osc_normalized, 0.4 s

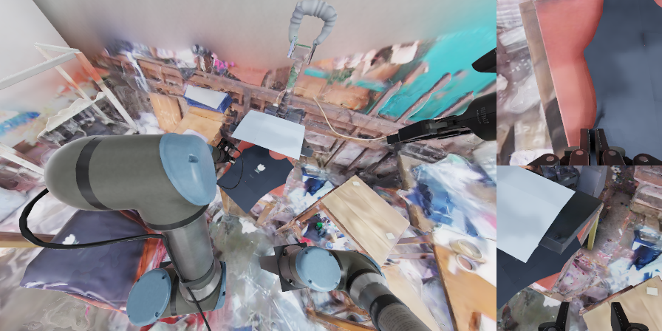R 249 -412 526, 48 -2 -88, -1 -100 2, 39. L 581 -7 38, 44 -43 -78, -71 -71 0, 9. Camera 53 5 747, 55 -12 -83, -12 -99 7

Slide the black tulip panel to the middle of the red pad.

[0.000, 0.000, 0.000, 0.000, 0.000, 0.000, 0.09, 0.019, -0.015, -0.005, 0.000, 0.000, 0.000, 1.00]
